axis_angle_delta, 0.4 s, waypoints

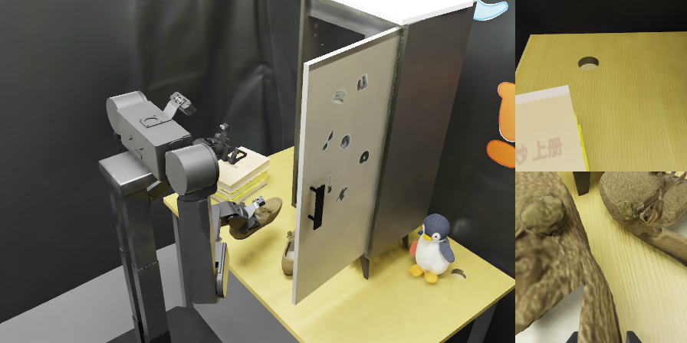R 308 -82 174, 74 6 -67, -16 -95 -26, 21. L 443 233 280, 93 1 -37, 0 -100 -2, 99. Camera -552 -1254 1394, 49 66 -56, 80 -59 0

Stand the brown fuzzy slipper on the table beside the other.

right position: 2.1 2.3 -7.5; rotation: -0.31 0.94 0.17 11.0; gripper: 0.0
left gripper: 9.9
